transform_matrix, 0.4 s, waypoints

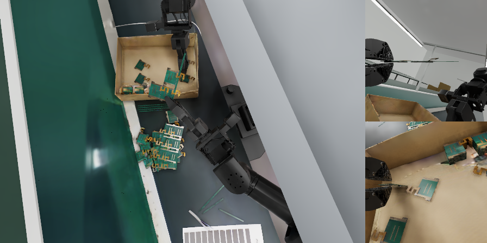R 240 -228 58, 7 58 -81, -46 -71 -54, 9. L 347 -72 228, 45 -87 21, -24 -34 -91, 3. Camera 356 117 766, -6 -19 -98, -95 30 0
right matrix: 0.888 -0.456 0.069 0.240 -0.408 -0.707 0.578 -0.228 -0.215 -0.541 -0.813 0.058; gripper: 0.009
left matrix: -0.859 -0.243 0.451 0.347 -0.358 -0.344 -0.868 -0.072 0.366 -0.907 0.209 0.228; gripper: 0.003

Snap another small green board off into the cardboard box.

right matrix: 0.870 -0.493 0.002 0.233 -0.435 -0.764 0.477 -0.235 -0.233 -0.416 -0.879 0.057; gripper: 0.028
left matrix: -0.859 -0.242 0.451 0.346 -0.359 -0.343 -0.868 -0.072 0.365 -0.907 0.208 0.228; gripper: 0.000
